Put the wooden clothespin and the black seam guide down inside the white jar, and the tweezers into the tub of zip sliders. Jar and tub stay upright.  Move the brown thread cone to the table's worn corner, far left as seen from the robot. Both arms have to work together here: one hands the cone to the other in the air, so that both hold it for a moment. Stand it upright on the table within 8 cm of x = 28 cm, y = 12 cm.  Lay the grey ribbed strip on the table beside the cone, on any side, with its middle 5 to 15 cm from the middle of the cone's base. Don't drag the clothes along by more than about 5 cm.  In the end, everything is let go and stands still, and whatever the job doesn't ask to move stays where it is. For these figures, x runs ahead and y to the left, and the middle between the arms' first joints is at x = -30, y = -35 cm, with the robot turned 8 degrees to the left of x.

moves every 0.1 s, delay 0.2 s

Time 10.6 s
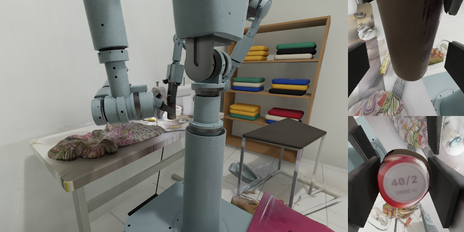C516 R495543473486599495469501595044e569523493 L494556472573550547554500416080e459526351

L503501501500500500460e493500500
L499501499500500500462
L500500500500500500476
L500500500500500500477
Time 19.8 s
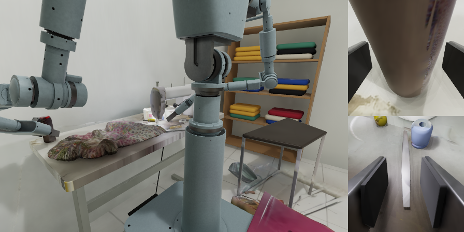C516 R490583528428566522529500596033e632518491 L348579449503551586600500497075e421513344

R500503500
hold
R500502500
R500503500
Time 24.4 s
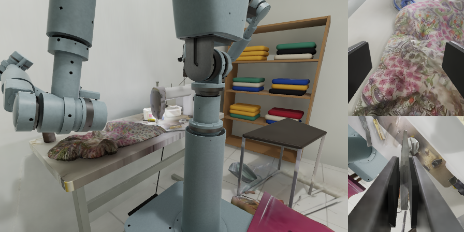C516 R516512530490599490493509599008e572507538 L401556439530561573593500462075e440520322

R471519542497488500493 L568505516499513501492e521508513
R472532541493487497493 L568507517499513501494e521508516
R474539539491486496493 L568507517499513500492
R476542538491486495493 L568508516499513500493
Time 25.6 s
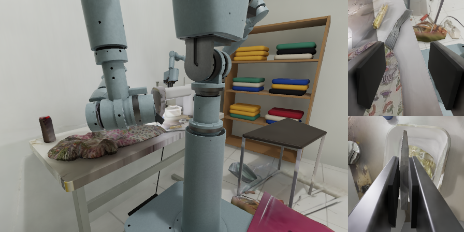C516 R492550570494594465442525577008e569495552 L485566460561567542557499418044e460526344

L540524539500507500500
L535524535500505500500e493492538
L524521523e487494525
L514518512
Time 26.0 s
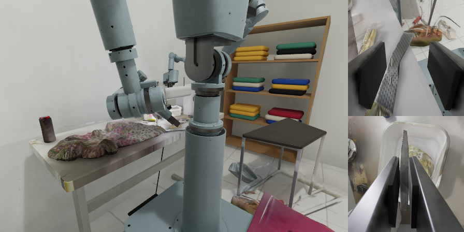C516 R491552571494593465440525576008e568494552 L505576477566567535547500412043e464525361

L507510506
L502503501e496499503
Le495500500
hold
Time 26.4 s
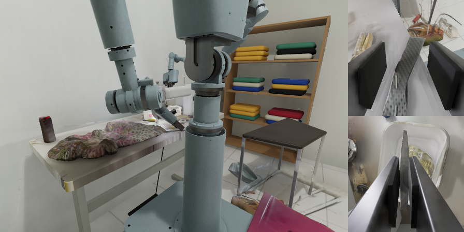C516 R491552571494593465440525576008e568494552 L510582482566567534546500411043e461523368

hold
hold
R500509501
R500517503
R501526504
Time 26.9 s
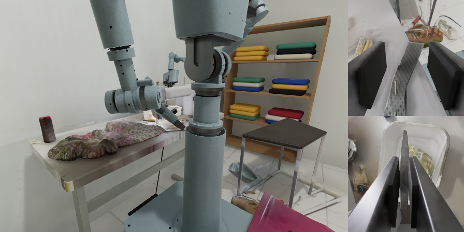C516 R491552571494593465440525576008e568494552 L511582482567567534545500411043e461523368

R501531505499501500493
R501531502
R500529500
R500523499
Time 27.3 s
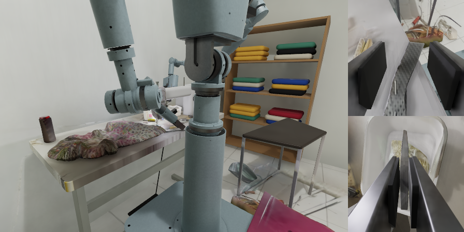C516 R491562574493593465441525577008e567495551 L511582482567567534545500411043e461523368

R501518499
R501510500500500500515
R500502500500500500515
R500500499500500500506
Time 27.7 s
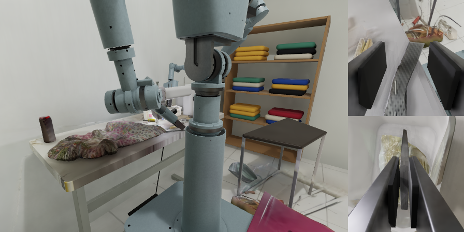C516 R491571574493593464441525577012e566496549 L511582482567567534545500411043e461523368

hold
hold
hold
hold
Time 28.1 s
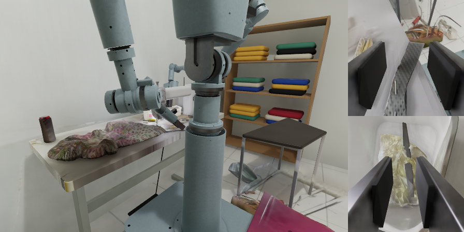C516 R491571573493593465440525576022e566496549 L511582482567567534545500411043e461523368

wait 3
L500501500500500500494
L499501500500500500494
L498501500e487499500
L498502500e485499500
L497503499
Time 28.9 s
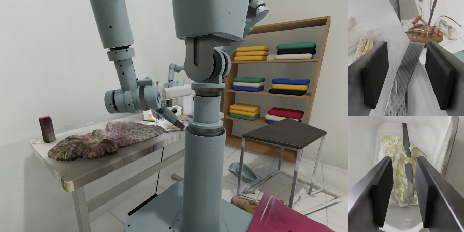C516 R491571573493593465440525576022e566496549 L510581482566567534546500411038e460523368

L498502500
L498502500
L498502500
L498502500e491499501
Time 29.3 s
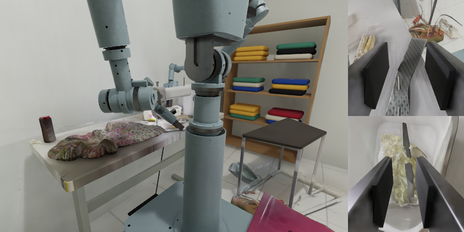C516 R491571573493593465440525576022e566496549 L509582482566567534546500411038e457523368

L498502500e490499501
L497503499
L497502499
L498502500
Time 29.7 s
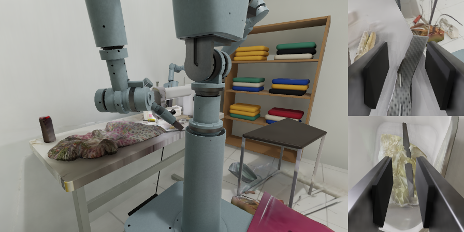C516 R491571573493593465440525576022e566496549 L508583482566567534546500411038e454522368

L500503500
L500503500
L500503500
L500502500
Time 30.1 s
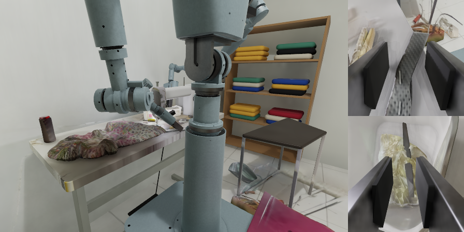C516 R491572573493593465440525576022e566496549 L508584482566567534546500411038e454522368

L500502500
L500500500
L500500500
hold
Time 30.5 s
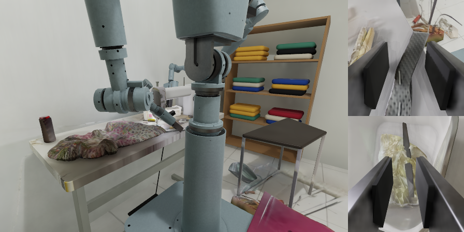C516 R491572573493593465440525576022e566496549 L508584482566567534545500411038e454522368

hold
L500500500500500500463
L500500500500500500463
L500500500500500500480
L500500500500500500481
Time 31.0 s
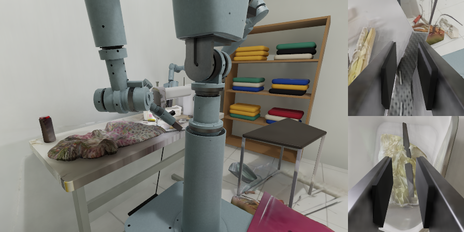C516 R491572573493593465440525576022e566496549 L508584482566567534546500411021e454522368

L500500500500500500480
L500500500500500500481
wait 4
R500489501 L507500496500495500490
R500478500 L514499492500490500490
R499461500 L516496487500490500490
R499448500 L514492488500491500490
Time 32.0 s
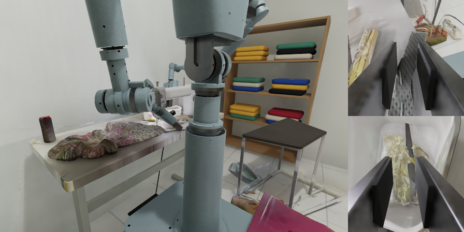C516 R491569573494593464440525576022e566496550 L509584482564567538551500414020e456523365

R494442493505505498500 L507478490500495499490
R490441485509511496500 L501467490
R492443473513516496500 L486461489500497500490
R497447466515520496500 L476460486500495500490e503502482
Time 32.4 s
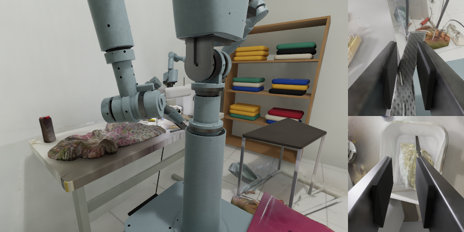C516 R491548570495595469446524581022e567495551 L513578477560567543559499419020e464526354

R513457460512523499512 L460470484501491500490e502502474
R528467457508525502512e513525476 L448480484501487500490
R538473458506524502514e515526473 L441485481500486500490
R539474457506524503510 L438484481500486500490
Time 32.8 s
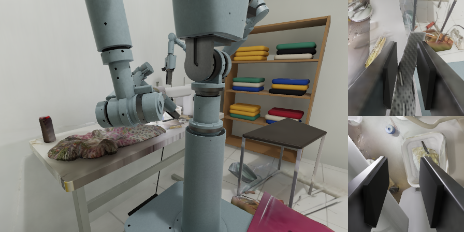C516 R493526556492599488477509597032e567499547 L500563472556567550567500426020e463526347

R538483460506523503511 L436486483500485500490
R536492462506522502508 L436488485500485500490
R532515466505522499500 L435490488499484500490
R528534468504521498500 L433492492500483500490
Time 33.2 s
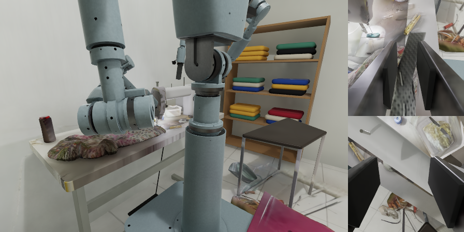C516 R509517539487599501514500599051e573509535 L474557465543567561581500442020e460526335

R523548473502525499500 L432495497500477500490
R517556479502529501500 L431497500500472500490
R515561483502531502500 L434500504500471500490
R513561486501532502500 L434503506500471500490
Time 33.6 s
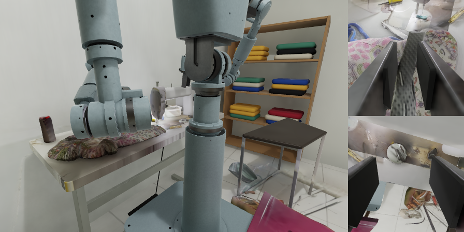C516 R519532528489599511550495587052e585519519 L445555462523567570595500469020e460525330

R514553497505528505500 L435503510500472500490
R514545508511524507500 L435505511500472500490
R517535518518519510500 L435505511500472500490e509500534
R517528524524514512500 L435504511500472500490e500499534
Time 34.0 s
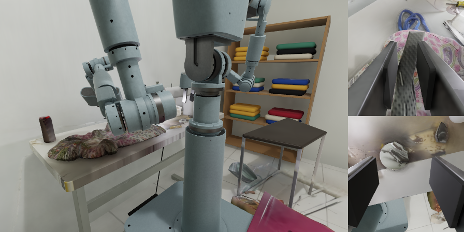C516 R523555526489596524583496556052e606524498 L417556465491568573599500512020e472526339

R519524530526512512500 L434505511500473500490
R520523532525512512500 L435505512501472500490
R514525530519508509500 L439516511501476500490e487494538
R508527526512505505500 L443527510500481500490e470496524
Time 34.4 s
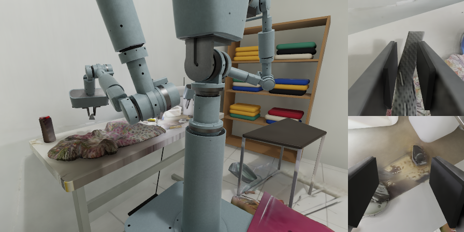C516 R528565539481578559594498533052e628520488 L388559469462568563586500551019e474525355

R502523521506503502500 L451533504499487501490
R499519515 L461533503500490500490
R498510507 L477533501500494499490e474499500
R500502502 L489529501e472502488
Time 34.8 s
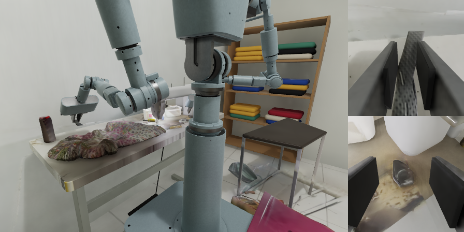C516 R532576549481567572596499526052e634517485 L366570472446567551569501572019e467523366

L494525499
L498522499
L500512500e491501494
L500504499e491501494
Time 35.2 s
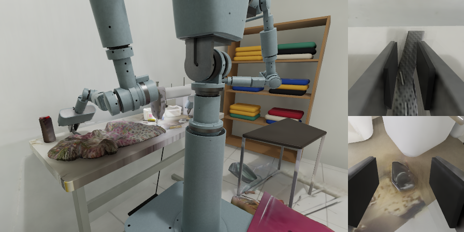C516 R532577550481567572596499526052e634518486 L362582472445567549567500574019e460523365

hold
hold
hold
R499507503 L500500501500500500520
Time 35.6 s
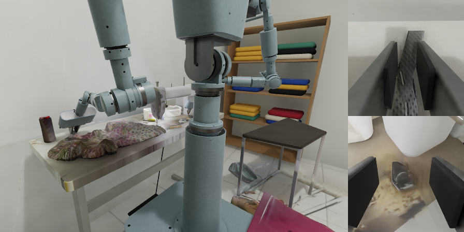C516 R532577550481567572596499526052e633518486 L362584473445567550567499575019e458523364

R497514507499501500500 L500500500500499500520
R497516508 L500499500500500500513
R498514507 Le486501490
R499508504500501500460 L501489499e484501486
R499502501500501500460 L501478499
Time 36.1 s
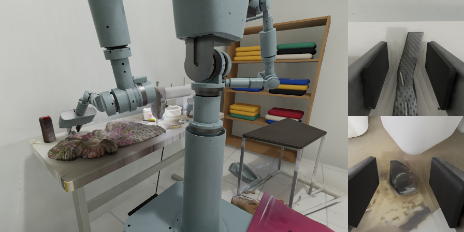C516 R531582553482567572597499526052e632518487 L362584473445567549566500575038e458523364

R499500500500500500464 L507463497
R500500500500500500472 L513451492
R500500500500500500472 L517450489e496503481
R500500500500500500472 L520455486e494503480
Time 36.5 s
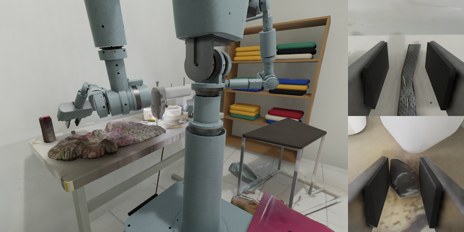C516 R530584553482567572597500525029e631519488 L363572471445568549566500575038e455524360

L515467489
L511477494
L507490497
L503497500
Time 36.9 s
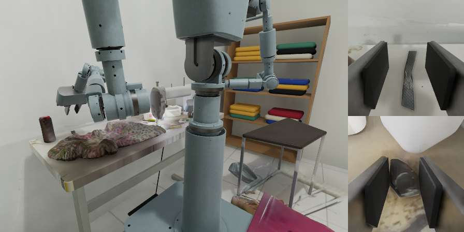C516 R530584553482567572597500525029e631519488 L368555466444567549566501575038e455525354

L502501500
L502500501
hold
hold
hold
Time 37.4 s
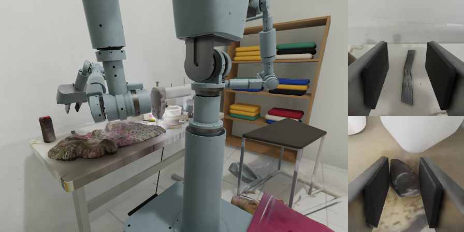C516 R530584553482567572597500525029e631519488 L369553465444567549566500575038e456525354

hold
hold
hold
hold
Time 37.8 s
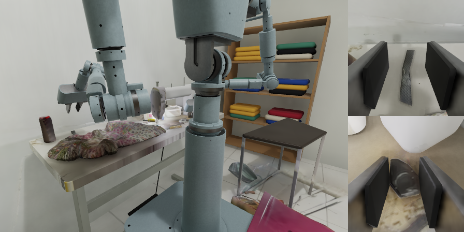C516 R530584553482567572597500525029e631519488 L370553466444567549566500575038e455525354

R501490496
R502480493
R496471482497498499490
R491467472493495498490
R481472461488491496490
R475479452484489494490
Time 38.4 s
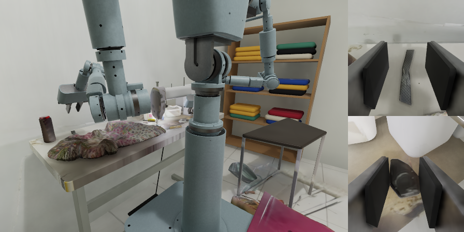C516 R529574548481570569596499527029e630519487 L370553466445567549566500575038e455525354

R472475449481488493490
R471470450480486493490
R475463459483481492490
R480458468486477490490
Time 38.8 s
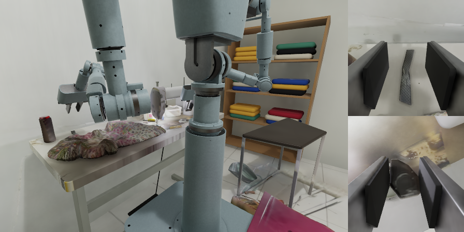C516 R521565527481587545590497544029e619522487 L370553466445567549566500575038e455525354

R485451478489475489490
R487446484491473490490
R486447490491472490490
R483448495491473489490
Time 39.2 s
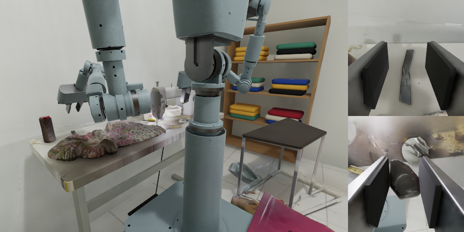C516 R515547513486597519568495573029e594525496 L370553466445567549566500575038e455525354

R470451503493476492490
R459454509496479495490
R451465517498482497490
R445474522498483498490
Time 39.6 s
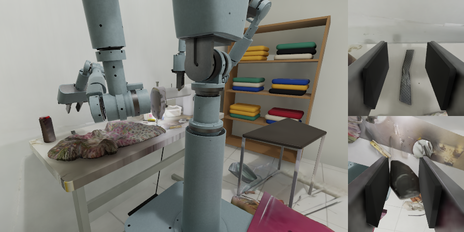C516 R506527512496600503536498593029e564517511 L370553466445567549566500575038e455525354

R445486528499488498490
R445495532500491499490
R448507534500495499490
R451515536500498499490
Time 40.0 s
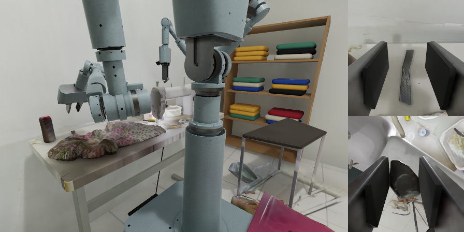C516 R484519522499600500514500599029e544503522 L370553466445567549566500575038e455525354

R457526534500498500490
R461534531500498500490
R475547522
R485557514e502509489
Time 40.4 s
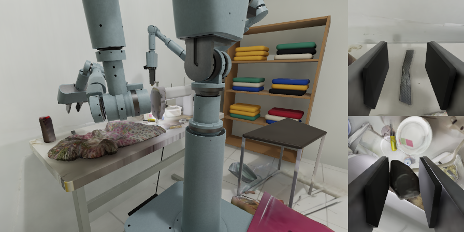C516 R463527537498600500509500600029e537496527 L370553466445567549566500575038e455525354

R496555506e507515486
R503551498
R504538498
R504526498
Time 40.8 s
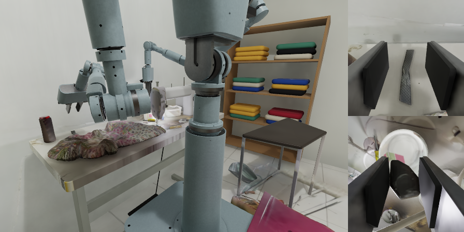C516 R457548542498600501509499600029e538498524 L370553466445567549566500575038e455525354

R502512499
R501503500
hold
hold
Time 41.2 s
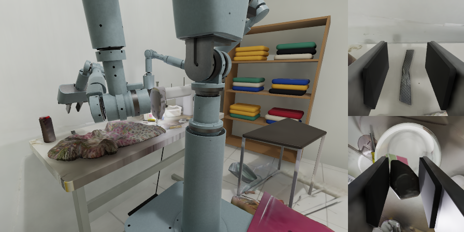C516 R458558541499600500509500600028e541502522 L370553466445567549566500575038e455525354

hold
R500509500
R499518501
R500527501499499499490
R500533501
R500534501
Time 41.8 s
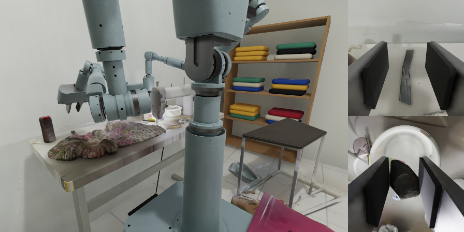C516 R458562542499600500509500600028e542502522 L370553466445567549566500575038e455525354

R501534501
R501527501
R501520500
R500510500500500500514
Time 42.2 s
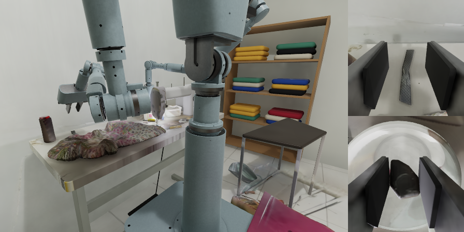C516 R458576543499600500508500600028e542503520 L370553466445567549566500575038e455525354

R501503500500500500514
R500500500500500500510
hold
hold
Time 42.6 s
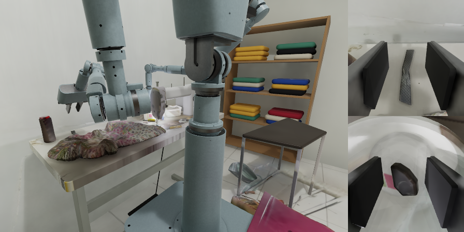C516 R458580543499600500508500600043e542504519 L370553466445567549566500575038e455525354

hold
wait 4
R500489500
R500478499
R499460500
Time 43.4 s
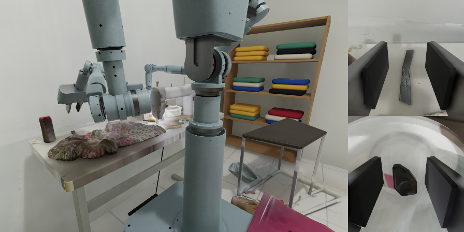C516 R458580543500600500508500600043e542503520 L370553466445567549566500575038e455525354

R499447501
R496439503
R496435503
R495433502
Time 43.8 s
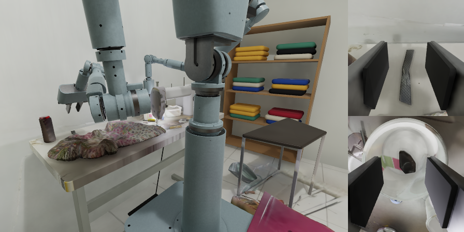C516 R459563542501600500507500600043e541501522 L370553466445567549566500575038e455525354

R495432502
R504436494
R514439486
R530457474500500500495e502507491
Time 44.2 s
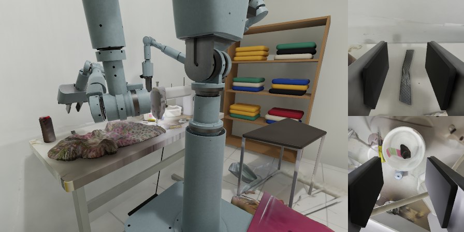C516 R458535542501600500508500600043e535494526 L370553466445567549566500575038e455525354

R542472465500500500495e510519484
R547487459
R548495459
R549504457501497502500
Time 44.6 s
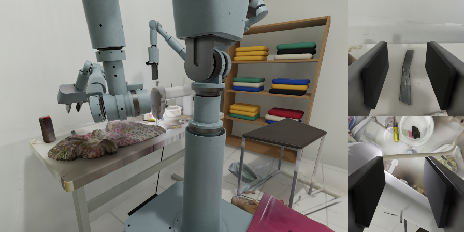C516 R472517531501600500508500600039e536497523 L370553466445567549566500575038e455525354

R548509456502495502500
R547518457502494502500
R545524457502493502500
R537537462500491506500
